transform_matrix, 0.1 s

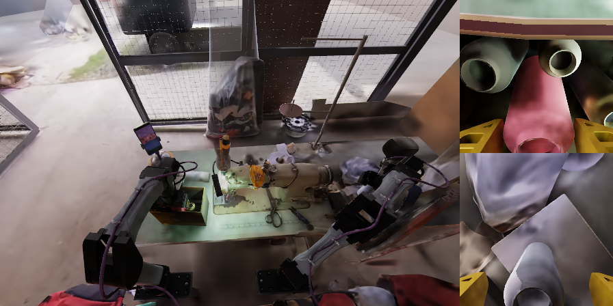R 325 -673 473, 38 -26 -89, -58 -82 0, 69. L 266 193 478, 4 0 -100, -7 -100 -1, 48. Camera -59 -34 1196, 64 -1 -77, -3 -100 -2
right matrix: 0.723 -0.579 0.377 0.325 -0.516 -0.816 -0.262 -0.673 0.459 -0.005 -0.888 0.473; gripper: 0.069
left matrix: 0.997 -0.066 0.041 0.266 -0.066 -0.998 0.003 0.193 0.041 -0.006 -0.999 0.478; gripper: 0.048

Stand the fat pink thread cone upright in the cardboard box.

right matrix: 0.727 -0.574 0.378 0.326 -0.510 -0.819 -0.263 -0.674 0.460 -0.001 -0.888 0.475
left matrix: 0.997 -0.075 0.026 0.263 -0.075 -0.997 0.006 0.192 0.025 -0.008 -1.000 0.468; gripper: 0.005
